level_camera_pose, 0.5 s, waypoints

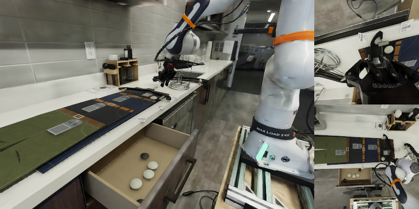R 55 237 923, -18 97 18, -71 0 -70, 36. Camera 523, 1 37 93, 100 -3 0
R514559481482597518429500430036

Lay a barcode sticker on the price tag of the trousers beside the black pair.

R520561481486599508478504403060
